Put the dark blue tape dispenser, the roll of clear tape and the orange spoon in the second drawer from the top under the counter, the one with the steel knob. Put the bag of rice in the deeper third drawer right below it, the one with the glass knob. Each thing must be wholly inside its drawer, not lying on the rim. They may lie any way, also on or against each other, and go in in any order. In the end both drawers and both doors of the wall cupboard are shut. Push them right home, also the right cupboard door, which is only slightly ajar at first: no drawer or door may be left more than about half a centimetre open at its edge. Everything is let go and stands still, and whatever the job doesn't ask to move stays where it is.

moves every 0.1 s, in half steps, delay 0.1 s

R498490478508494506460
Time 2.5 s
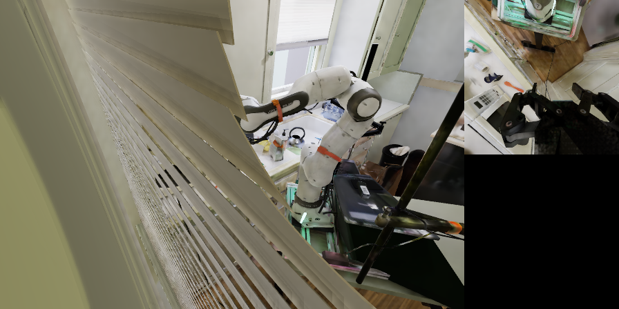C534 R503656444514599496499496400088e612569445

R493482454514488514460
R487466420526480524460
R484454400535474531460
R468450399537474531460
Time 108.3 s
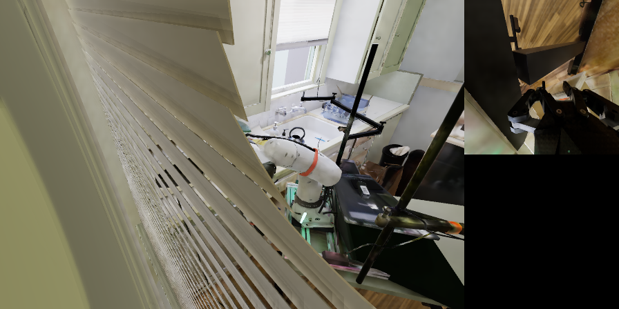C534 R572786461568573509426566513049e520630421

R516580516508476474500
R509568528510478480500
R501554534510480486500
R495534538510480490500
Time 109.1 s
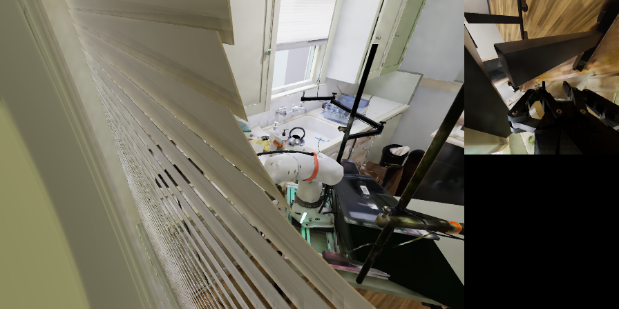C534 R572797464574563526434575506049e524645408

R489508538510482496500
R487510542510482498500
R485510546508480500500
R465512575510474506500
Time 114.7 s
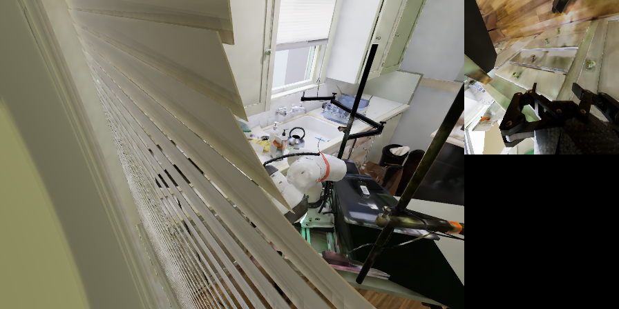C534 R541768497524567570417552479087e541636388

R516498476492502494500
R512502482494502496500
R508502490
R504504498
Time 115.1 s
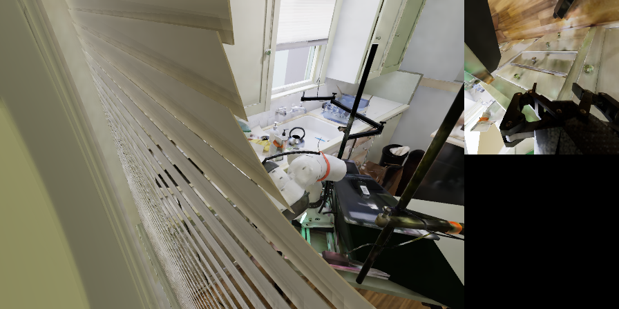C534 R542768494525569568419553476087e541632389

R502504502
R500504504
R498504502
R496504502
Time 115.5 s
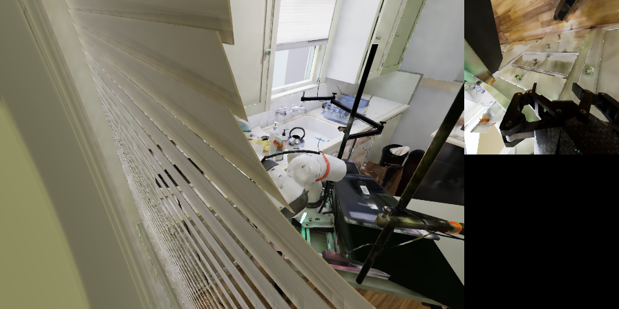C534 R543768494526569567419554477087e541631389

R496504502
R496504502
R496502502
R498502504
R498502504
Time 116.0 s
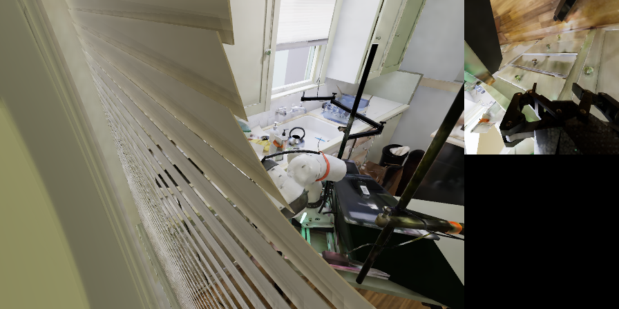C534 R543768493526569567419554477087e541631389

R498500506
R500500504
hold
hold
hold
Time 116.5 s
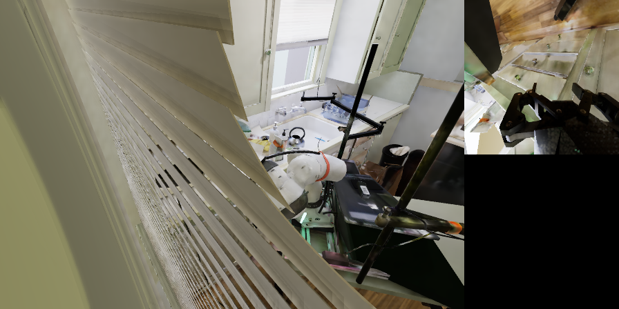C534 R543768494527569568419554477087e541632389

hold
hold
hold
hold
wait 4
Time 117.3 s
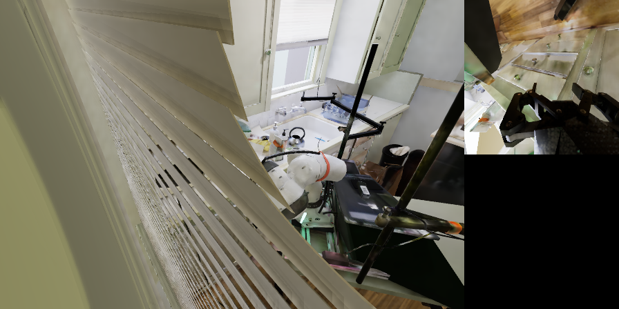C534 R543768494526569568419554476087e541632389

hold
hold
hold
hold
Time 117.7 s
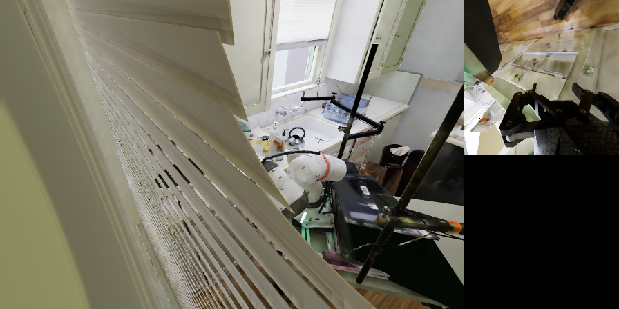C534 R543768494526569568419554477087e541632389

done
